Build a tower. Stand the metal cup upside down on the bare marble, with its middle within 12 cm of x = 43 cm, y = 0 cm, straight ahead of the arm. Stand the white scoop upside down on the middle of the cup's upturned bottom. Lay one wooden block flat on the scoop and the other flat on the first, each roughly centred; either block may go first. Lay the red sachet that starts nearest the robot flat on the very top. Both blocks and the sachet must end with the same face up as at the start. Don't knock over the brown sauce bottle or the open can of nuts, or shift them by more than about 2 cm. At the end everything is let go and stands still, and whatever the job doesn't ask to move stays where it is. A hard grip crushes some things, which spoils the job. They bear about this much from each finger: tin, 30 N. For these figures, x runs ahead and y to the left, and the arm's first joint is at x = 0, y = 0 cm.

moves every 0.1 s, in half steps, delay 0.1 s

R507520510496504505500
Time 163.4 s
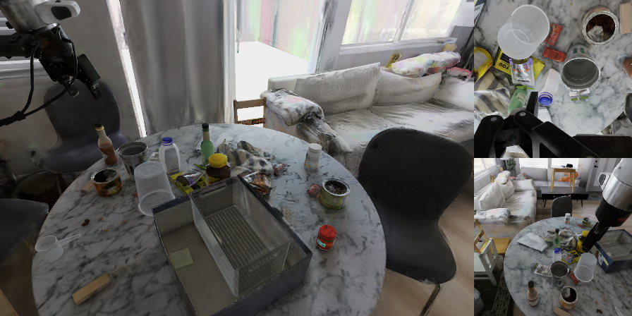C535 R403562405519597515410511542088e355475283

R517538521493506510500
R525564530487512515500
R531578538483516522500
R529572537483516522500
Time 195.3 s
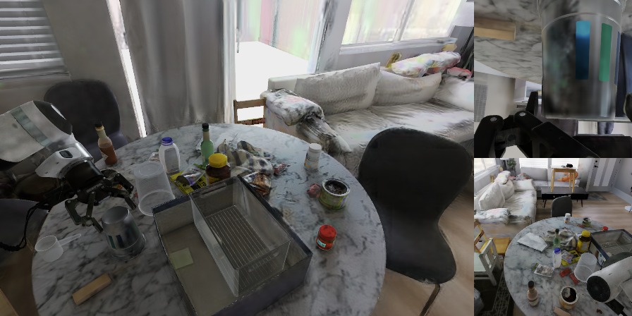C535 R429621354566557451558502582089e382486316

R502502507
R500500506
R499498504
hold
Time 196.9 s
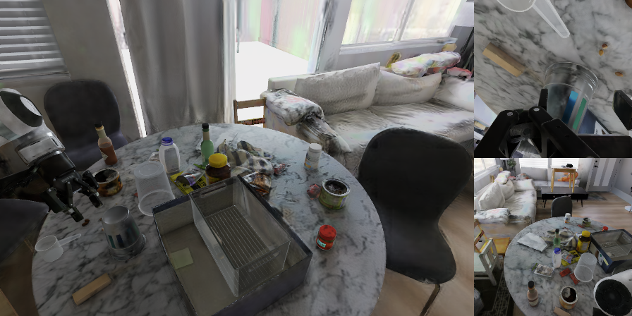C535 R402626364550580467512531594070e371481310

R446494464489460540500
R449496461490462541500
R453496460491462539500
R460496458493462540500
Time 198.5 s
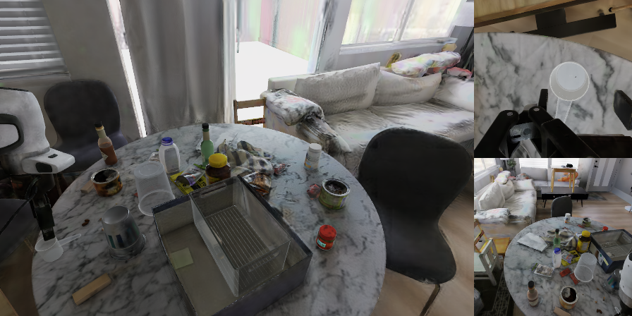C535 R379630352496596474430516569070e360476296

R492510471499478527500
R491514473499478527500
R489516474497478526500
R488514478497482524500
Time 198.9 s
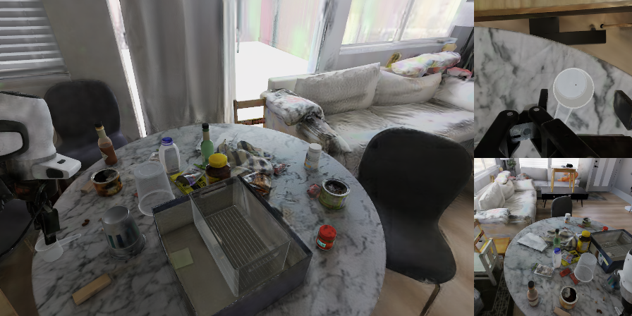C535 R379632350488596474421507561070e362476297

R488508484497488518500
R490502491497494512500
R491496493498496508500
R493494496498498506500
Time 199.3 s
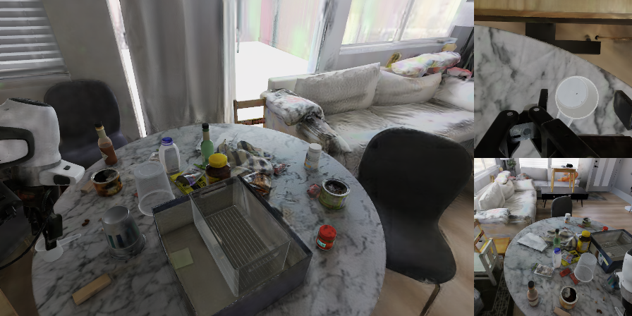C535 R379634348484595472417502556070e364477299

R493494494498498506500
R495494495
R497494497
R501496498
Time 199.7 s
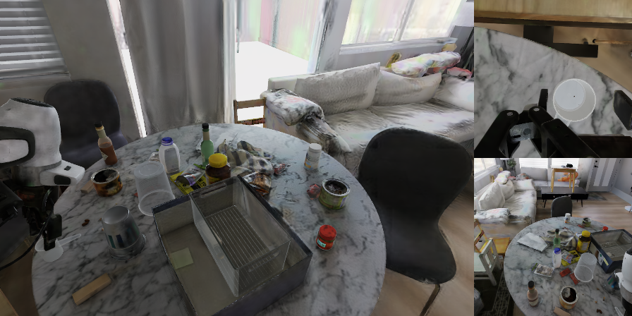C535 R378634348482594471416500555070e365477299

R502496499
R503498497
R503498497
R503498497
R503498497
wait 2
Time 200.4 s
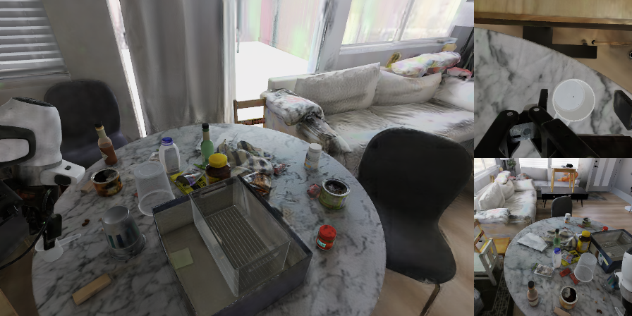C535 R378633348481594471416500555070e365477299

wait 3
R504504495
R508508494
R507514496
R507522498
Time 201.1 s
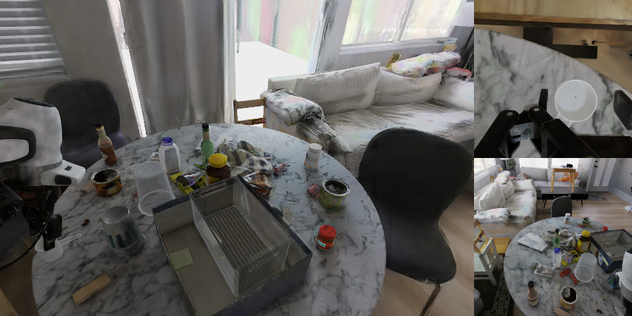C535 R378633347481594471417500555070e365477299

R504528501
R505534504
R505538505
R505538505
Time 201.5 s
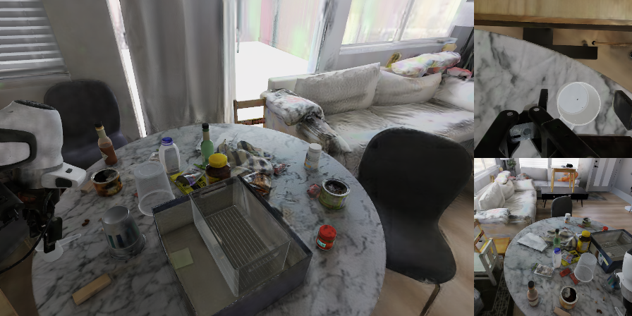C535 R378635347480594471417500555070e366477300

R505534505
R507530506
R506526508
R508524508
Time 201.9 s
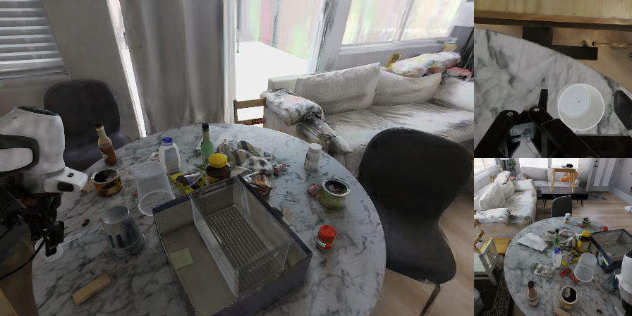C535 R378637346480594471416499555070e368478302

R508522508
R508518508
R507518510501500498460
R507516510501500496460
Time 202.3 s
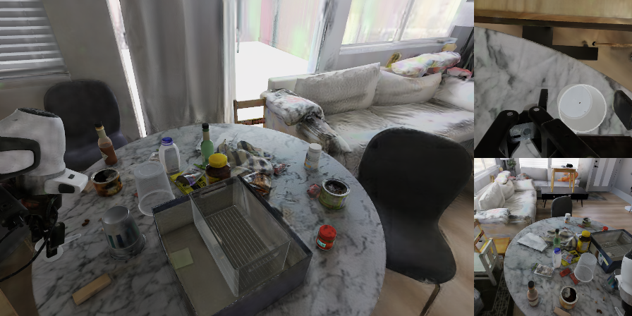C535 R378638346480594471416499554069e369478303

R507516510501500496460
R504514507499502498460
R502510507498502499460
R500508506498502499460
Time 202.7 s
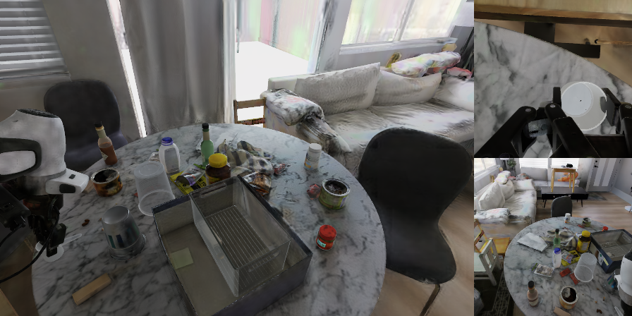C535 R379639347482594471416500554046e370479304

R499508504500502500460
R497508503499502502460
R498508501
R498508501
R498508501
R498508501
R503486505
R509462507
R526428511500504500490
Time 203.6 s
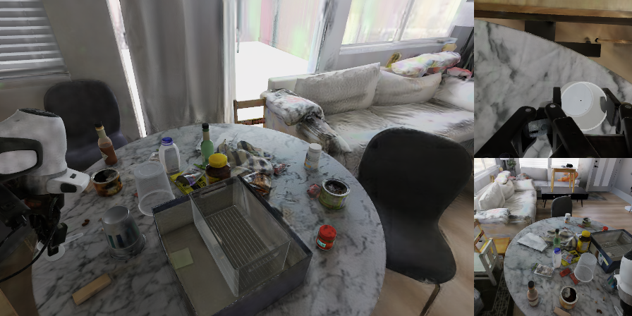C535 R380639348482594472416500554046e369478304

R542396514500508500490
R563370520502512499490
R575356521505514497490
R576362519507516498490
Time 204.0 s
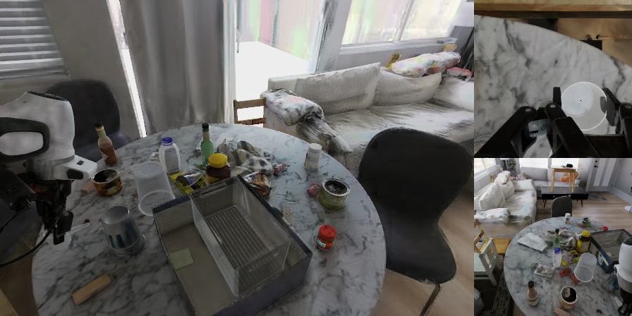C535 R387629350482594471419502559046e365477298

R570374516506518500490
R563394514506520500490
R557410512506522502490
R551428512505526504490
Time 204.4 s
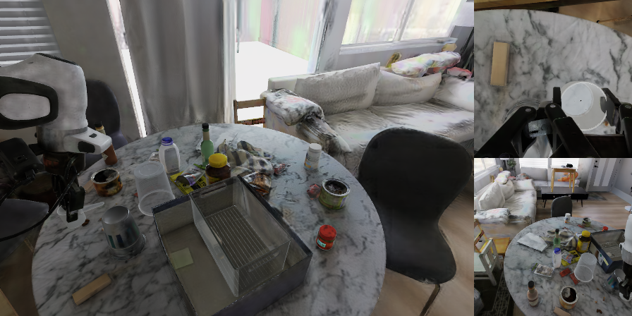C535 R400612353482595476426503567046e360475290

R549438512505528504490
R542450512503532505490
R538460513503536505490
R532470513502536507490
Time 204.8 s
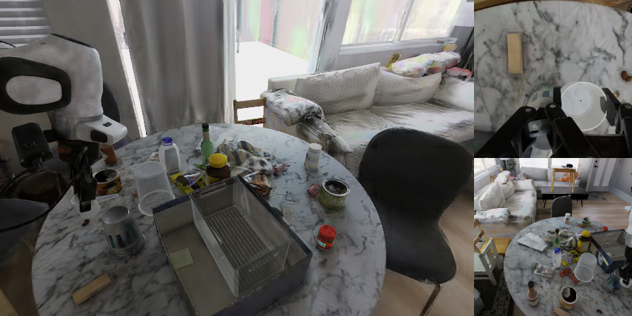C535 R410605354480596481436502577046e360475288

R527480514502536509490
R525488515499536510490
R522492517499536512490
R522496517499536512490
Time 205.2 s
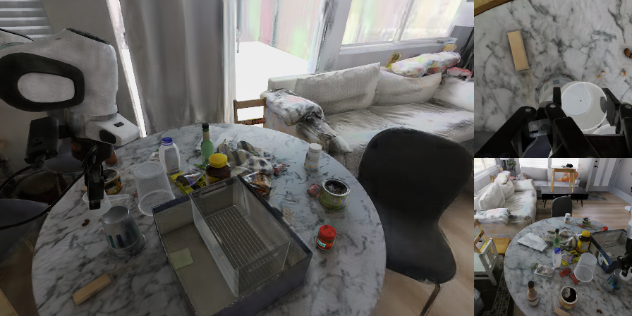C535 R417603354477596485451501587046e363475289

R522498517499536512490
R510496515499526510490
R508498517499522510490
R503498518501520511490
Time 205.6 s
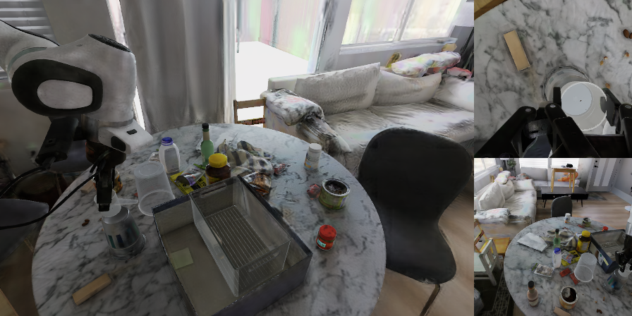C535 R422605355473595488465501594046e368476292

R501498517501520511490
R500494515502514509490
R498496514502512509490
R496498515502510507490
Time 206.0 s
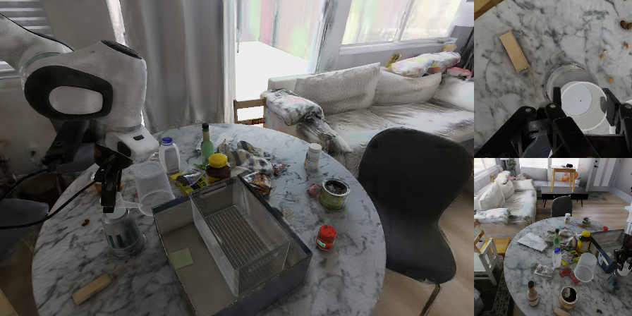C535 R425606355470595490473502596046e371476294

R496500515502510507490
R498502516502510507490
R496500515503508505490
R495496517503504505490
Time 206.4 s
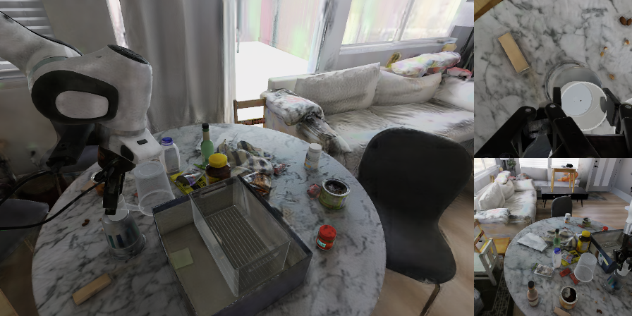C535 R426608355468594490477502597046e373477295

R493494517
R491492516
R489492516
R488492513
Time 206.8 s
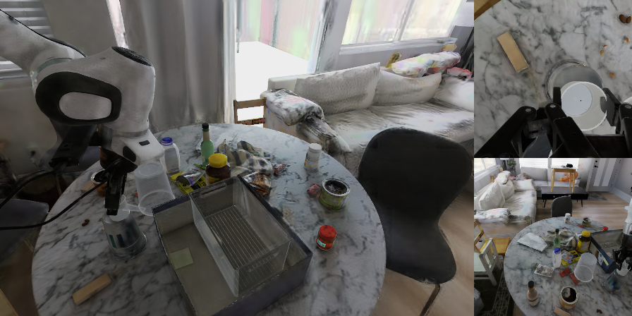C535 R426608355468594491478502597046e373477295

R488492513
R491492510
R492494506
R493494504
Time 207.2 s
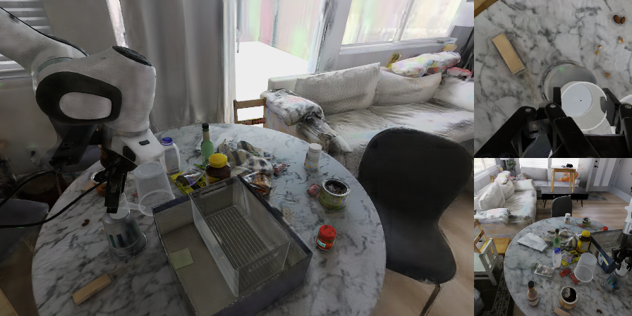C535 R426608357467594492479500598046e373477295

R494496500
R496498499
hold
hold
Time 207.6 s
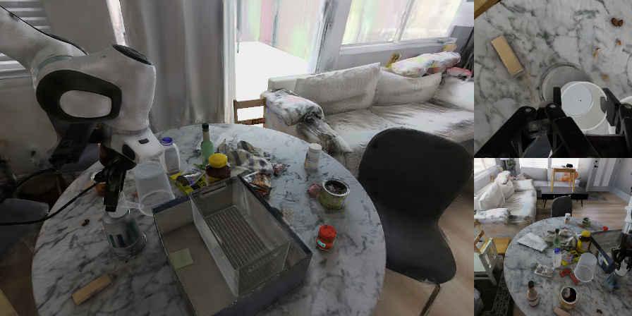C535 R425607357466594492479500598046e373477295

hold
R496502493
R493504488
R493508488
R493512488
R493512490
R494510490
R496510493
R498508493
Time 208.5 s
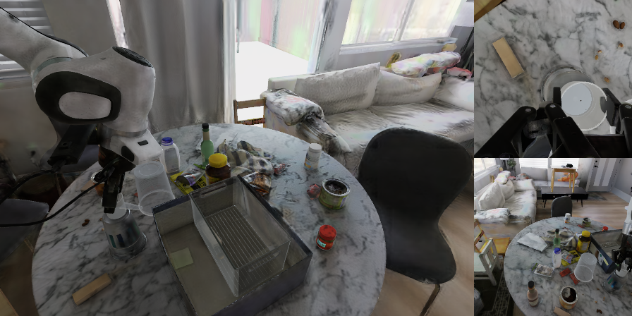C535 R424608357466593492478501598046e373477295

R498508493501500498526
R500508494501500498526
R501506496501500498526
R501504496501500498520
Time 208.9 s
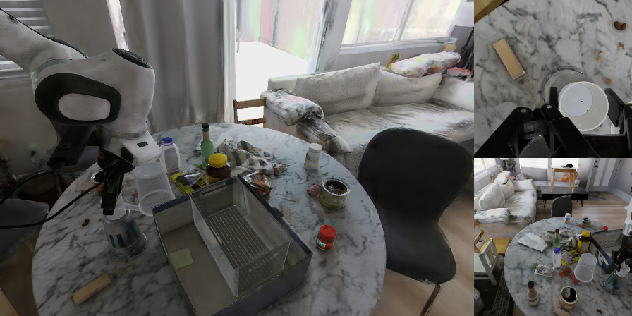C535 R424609356465593491478501598056e373477295

R502500499501500498512
hold
hold
hold
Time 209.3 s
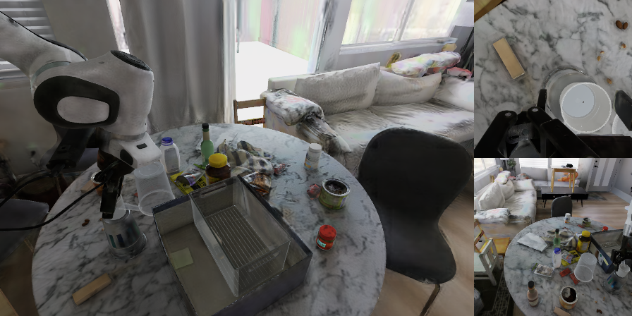C535 R424609356466594492478501598072e373477295

hold
hold
hold
hold
hold
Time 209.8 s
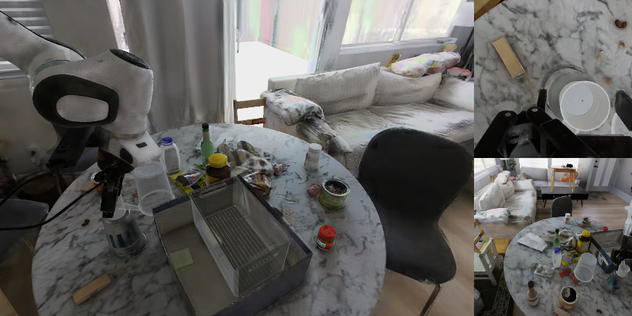C535 R424609356466594492478501598072e373477295

R501482498491488504500
R500464500482478505500
R501448504475466507500
R505440512471460508500
R508448517468456510500
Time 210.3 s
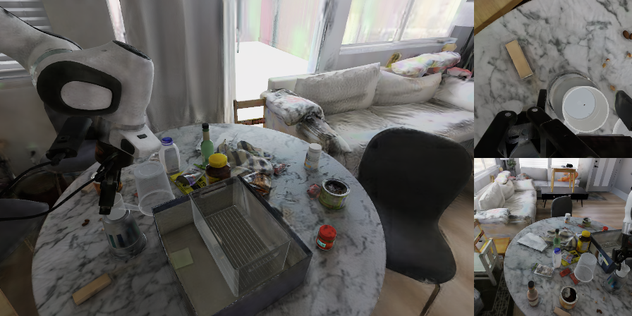C535 R423604355466592482468506595072e373477296

R509458519466454511500
R511470520463454512500
R511478520463454512500
R513486520463454512500
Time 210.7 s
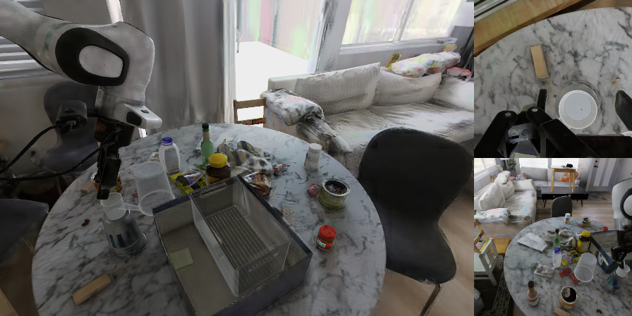C535 R422596355469587461448518583072e376479300

R513490520463454512500
R515494521464454511500
R515496521464454511500
R513500520464454511500
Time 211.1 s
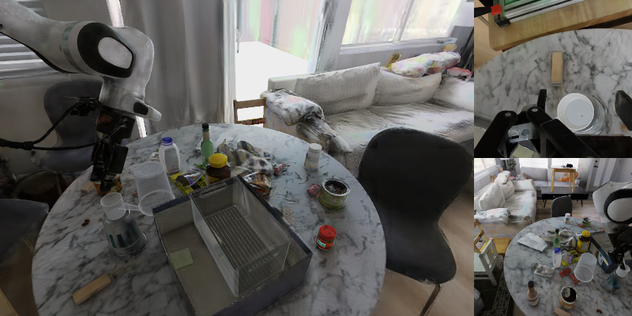C535 R421594356477578441429528565072e381482308

R513504520464456511500
R513508520464456509500
R513510520464456509500
R514514518462456508500
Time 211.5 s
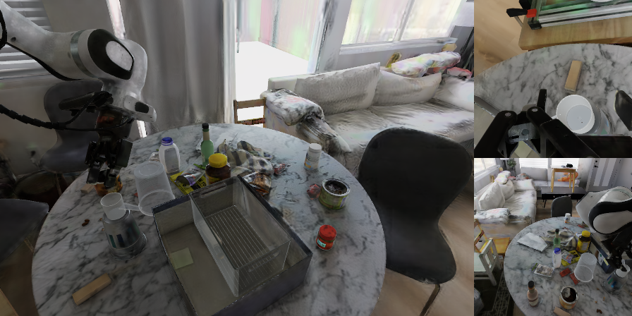C535 R421594356489566426416534542072e384486316

R512514518462456508500
R512518518462456508500
R512520518464456509500
R514522516464456509500
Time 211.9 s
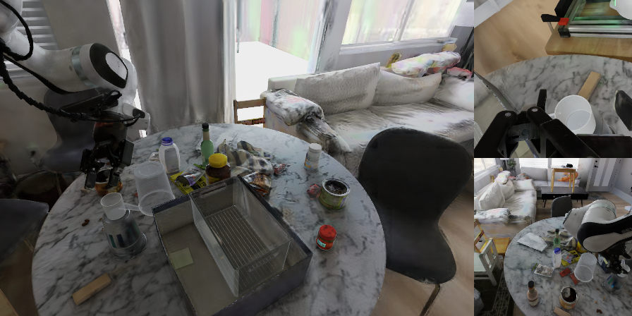C535 R422596356506552415408536516072e386491323

R512522516464456509500
R513522514463456506500
R513522514463458506500
R511524512463458506500
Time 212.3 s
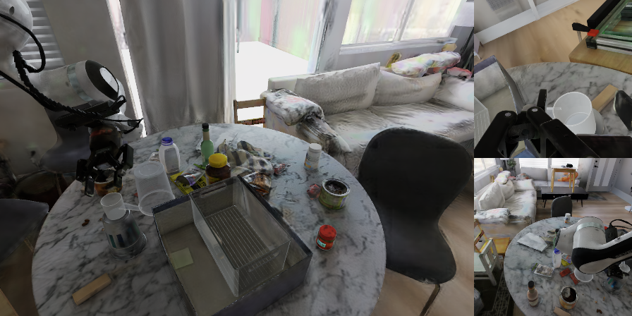C535 R423599356524538411406532489072e386496330

R512526510463456506500
R513526504463456506500
R513526499463456506500
R511526497463456506500
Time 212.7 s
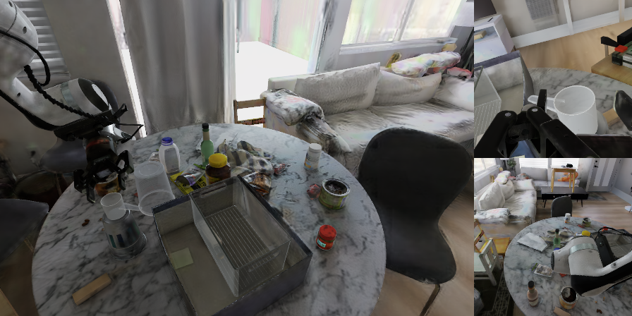C535 R424602356542524412410525464072e385501336

R511526497463456506500
R513524497465458507500
R511522497469462506500
R511518499474468505500
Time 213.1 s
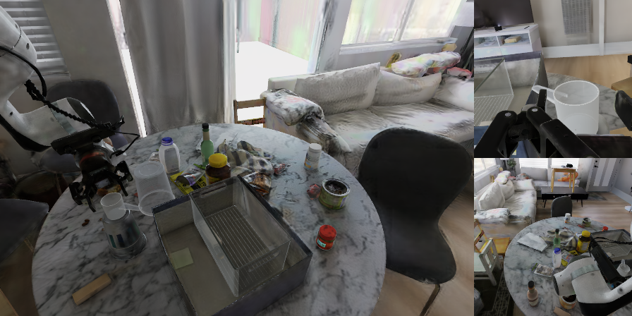C535 R426605355559511420419514443072e383504339

R511516499476472504500
R510516501478474504500
R510518501481474503500
R508516502482476503500
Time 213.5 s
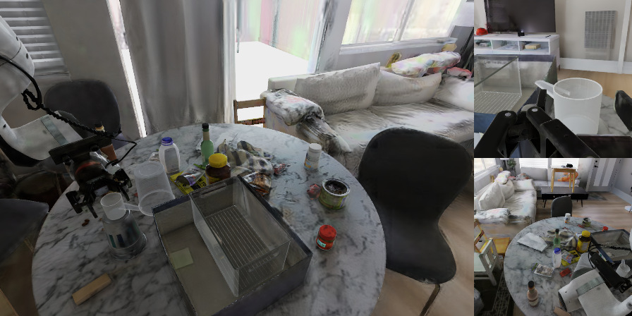C535 R427607353568503427427505432072e382505340

R505514505489482503500
R502512509493488502500
R501510513498492501500
R500510515
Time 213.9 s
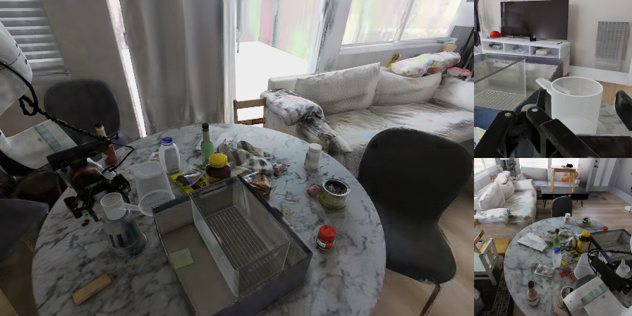C535 R428608352573499432432500427072e382505341

R500510515
R500510515
R499510512
R500508508
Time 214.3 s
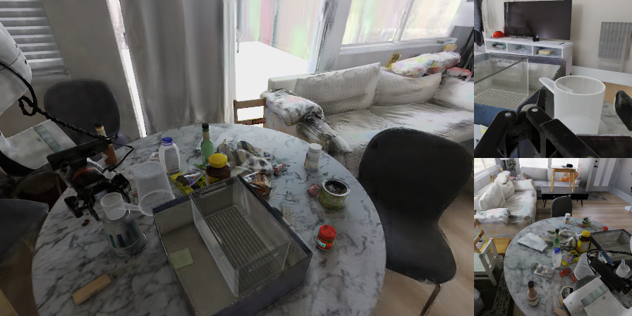C535 R428608353574499433433500426072e382506341

R501506504
R501504502
hold
hold
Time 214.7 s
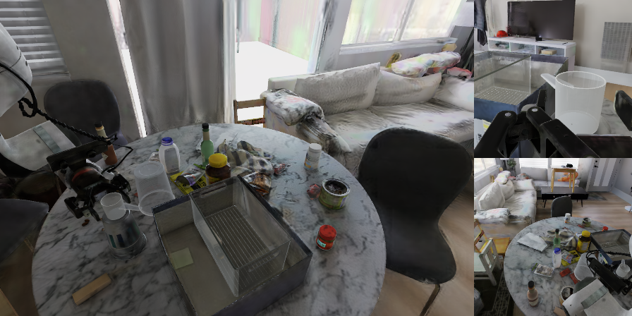C535 R428609353575499434434500425072e382506342

hold
hold
hold
hold
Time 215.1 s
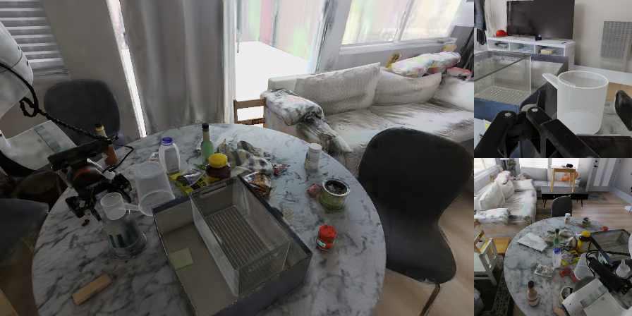C535 R428609354575500434434500425072e382506342

hold
hold
hold
R498498499500502500460
R499498498500502500460
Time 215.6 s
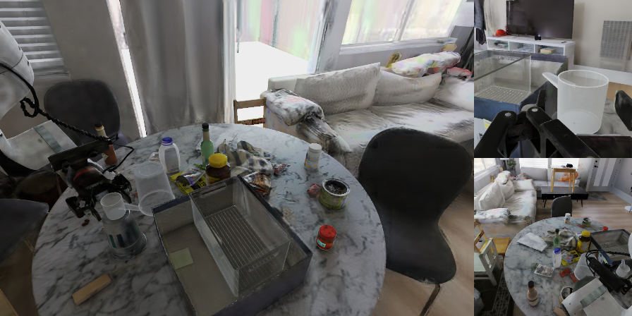C535 R428609354575500434434500425071e383507342

R499498498500502500460
R499498498500502500460
R499498498500500500460
R499498498500500500460
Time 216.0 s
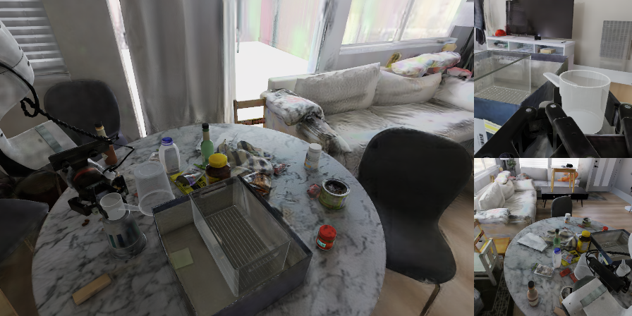C535 R428609354575500434434500425045e383507342

R498498499500500500460
R499498498500500500460
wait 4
R498476499
R498456499
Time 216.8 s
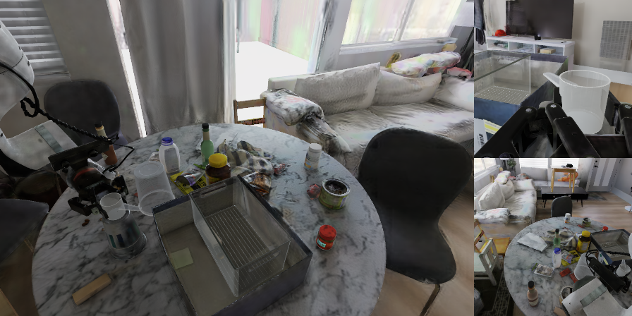C535 R428609354575500434434500425045e383506341

R498442499
R500436500
R501450496519500485490
R502468492538498467490
